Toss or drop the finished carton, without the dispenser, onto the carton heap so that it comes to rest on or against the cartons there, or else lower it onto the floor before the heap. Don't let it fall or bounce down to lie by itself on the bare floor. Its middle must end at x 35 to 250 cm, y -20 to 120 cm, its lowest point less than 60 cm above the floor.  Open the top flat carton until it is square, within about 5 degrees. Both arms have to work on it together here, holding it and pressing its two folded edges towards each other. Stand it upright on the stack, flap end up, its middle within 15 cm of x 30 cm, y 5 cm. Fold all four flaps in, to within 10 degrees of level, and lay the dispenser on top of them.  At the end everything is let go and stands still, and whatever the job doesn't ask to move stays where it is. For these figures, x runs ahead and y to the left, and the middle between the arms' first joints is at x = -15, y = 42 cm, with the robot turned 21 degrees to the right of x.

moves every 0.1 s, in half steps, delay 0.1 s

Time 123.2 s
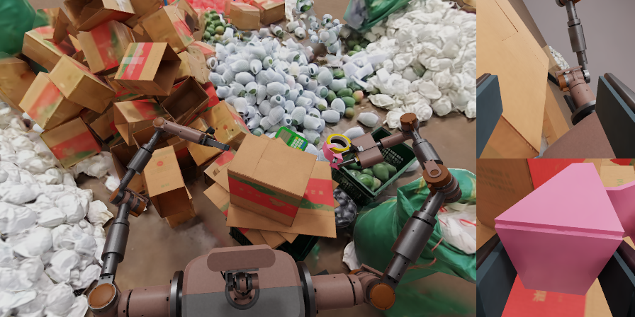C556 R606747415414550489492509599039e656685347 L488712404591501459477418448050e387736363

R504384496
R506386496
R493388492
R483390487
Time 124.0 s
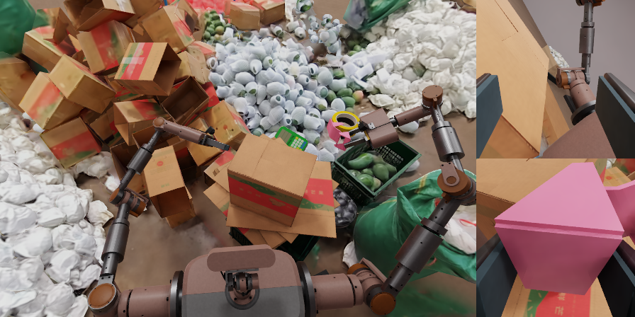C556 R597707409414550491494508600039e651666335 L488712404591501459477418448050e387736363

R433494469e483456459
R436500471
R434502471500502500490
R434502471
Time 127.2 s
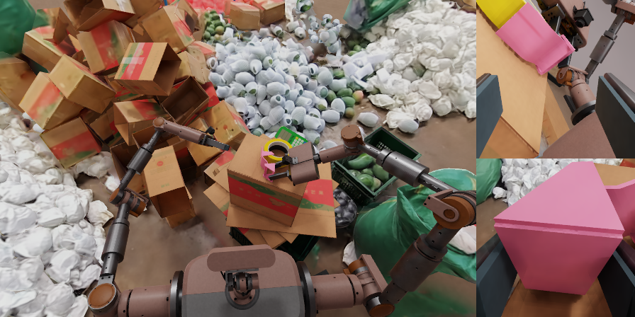C556 R528715380413550499503507600039e627642314 L488712404591501459477418448050e387736363

hold
hold
R500500502500502500514
R500500502500502500512
R500500500500502500507
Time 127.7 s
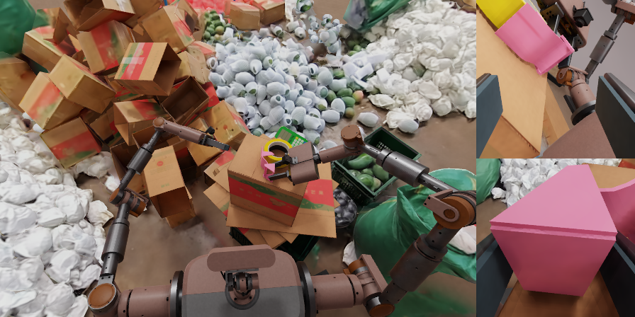C556 R528715380413550500503506600048e627642314 L488712404591501459477418448050e387736363

hold
hold
hold
R500500500500500500507
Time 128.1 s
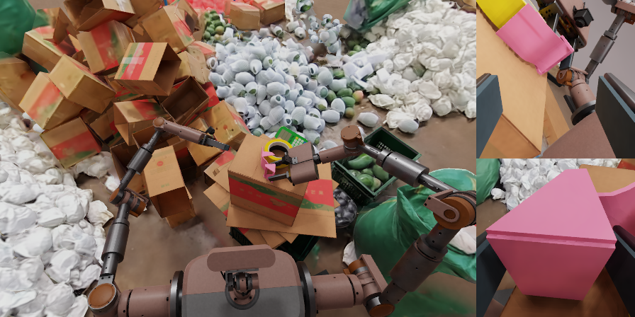C556 R528715380413550500504506600051e627642314 L488712404591501459477418448050e387736363

R500500500500500500507
hold
hold
hold
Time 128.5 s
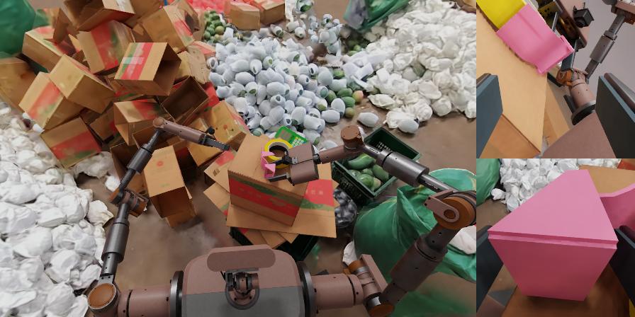C556 R528715380413550500504507600058e627642314 L488712404591501459477418448050e387736363

hold
R522486500
R542472499
R556458498
R558448500
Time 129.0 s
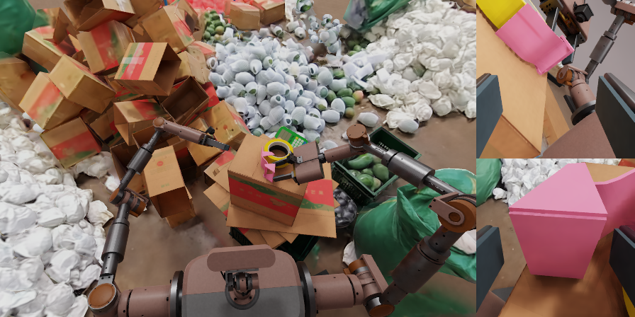C556 R533712380413550500504508600058e630642311 L488712404591501459477418448050e387736363

R558434500
R558426500
R560422499
R560422499
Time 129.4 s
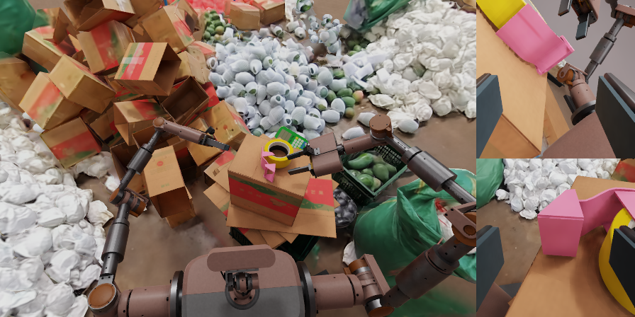C556 R543701379413550499504508600058e633642305 L488712404591501459477418448050e387736363

R536452501e498496480
R512484501e491494493
hold
hold
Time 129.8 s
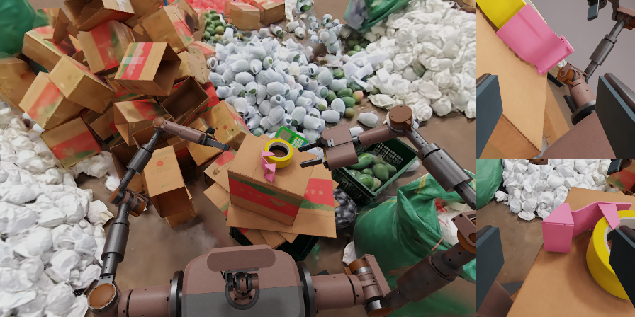C556 R551690380413550501505506600058e635641300 L488712404591501459477418448050e387736363

hold
hold
hold
hold
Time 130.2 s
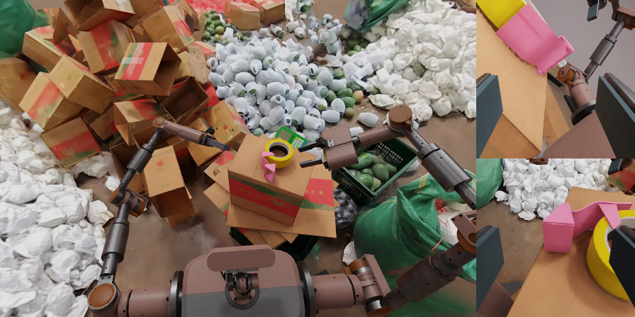C556 R551690380413550501504506600058e635641300 L488712404591501459477418448050e387736363

hold
hold
hold
hold
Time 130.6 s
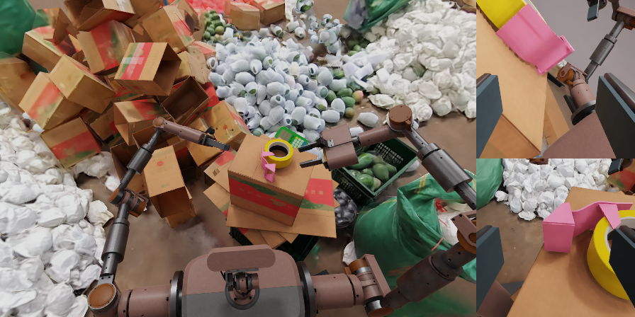C556 R551690380413550501504506600058e635641300 L488712404591501459477418448050e387736363

hold
hold
hold
hold
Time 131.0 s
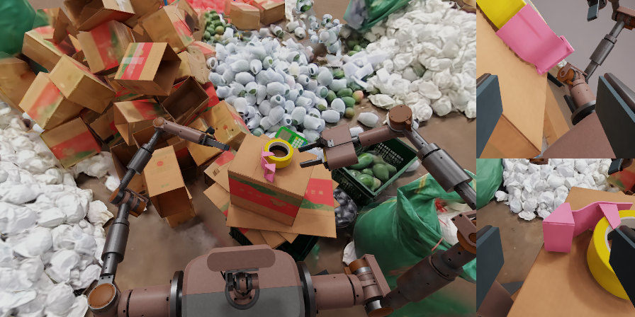C556 R551690380413550501504506600058e635641300 L488712404591501459477418448050e387736363

done
